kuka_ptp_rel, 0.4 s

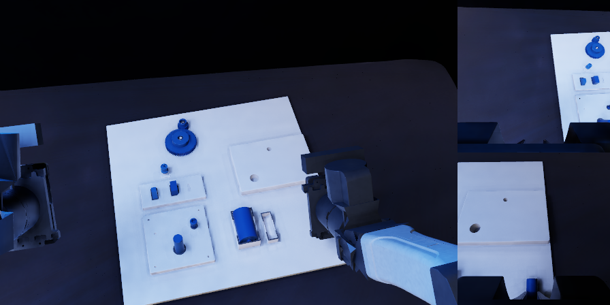R joints 6 97 43 12 2 2, 393 -217 24, 74 3 -67, 5 -100 0, 12. L joints -9 81 73 -43 -6 -7, 346 210 190, 63 1 -78, 2 -100 0, 23. Camera -3 3 823, 57 -9 -82, -15 -99 0

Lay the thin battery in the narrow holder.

R: PTP_REL {A1 5.24, A2 -3.33, A3 9.49, A4 -14.95, A5 3.33, A6 4.05}
R: GRIP(0.0)
L: GRIP(22.7)
